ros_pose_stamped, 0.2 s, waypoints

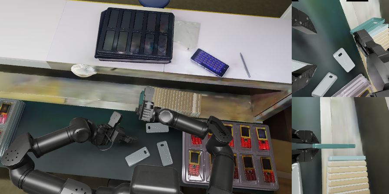R 485 86 79, 32 23 -92, -2 -97 -25, 11. L 331 128 84, 23 -45 -86, -53 -80 28, 87. Camera 59 33 1245, 41 2 -91, 10 -99 2
right_pose: {position: {x: 0.4853, y: 0.0863, z: 0.0788}, orientation: {x: -0.979, y: 0.029, z: -0.162, w: 0.121}}
right_gripper: {position: 0.0114}
left_pose: {position: {x: 0.3315, y: 0.1283, z: 0.0839}, orientation: {x: 0.933, y: -0.245, z: 0.173, w: 0.198}}
left_gripper: {position: 0.0866}

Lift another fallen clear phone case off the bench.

right_pose: {position: {x: 0.5003, y: 0.0759, z: 0.0727}, orientation: {x: -0.984, y: 0.027, z: -0.171, w: 0.035}}
right_gripper: {position: 0.0000}
left_pose: {position: {x: 0.2770, y: 0.1089, z: 0.0756}, orientation: {x: 0.912, y: -0.344, z: 0.165, w: 0.152}}
left_gripper: {position: 0.0882}
